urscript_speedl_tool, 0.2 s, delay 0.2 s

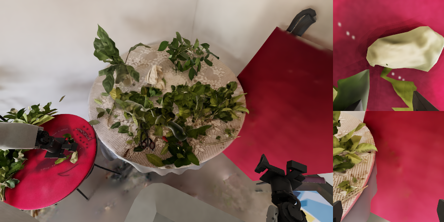R 437 598 157, 39 34 85, 91 -1 -41, 89. L -542 814 258, 3 100 0, 0 0 -100, 44. Base. Head 24 56. Camera 843, 1 84 55, 100 -1 0

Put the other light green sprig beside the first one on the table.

speedl(in_tool([0.000, 0.000, 0.000, 0.00, 0.00, 0.00]), a=5) # right
rq_move(3) # right
speedl(in_tool([-0.003, 0.002, 0.000, 0.00, 0.00, 0.00]), a=5) # left
rq_move(86) # left
set_base([0.000, 0.000, 0.00])
set_head([0.00, 0.00])
